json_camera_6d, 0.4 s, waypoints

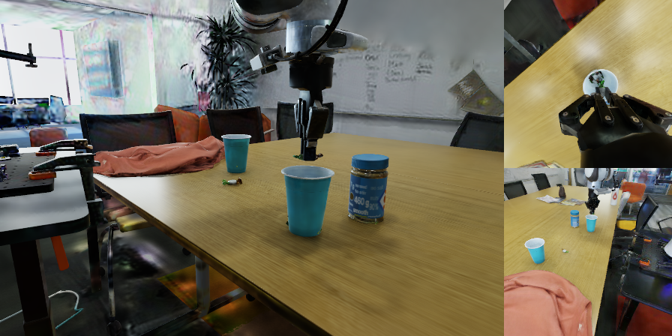R 102 -28 603, 0 97 23, -10 -23 97, 17. Camera 267, 0 -97 -23
{"arm": {"position": [0.102, -0.028, 0.603], "rotation": [-0.995, 0.021, -0.093, -0.095, -0.227, 0.969], "gripper": 0.017}}

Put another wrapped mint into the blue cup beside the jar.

{"arm": {"position": [0.100, -0.002, 0.610], "rotation": [-0.995, 0.022, -0.092, -0.095, -0.228, 0.969], "gripper": 0.000}}
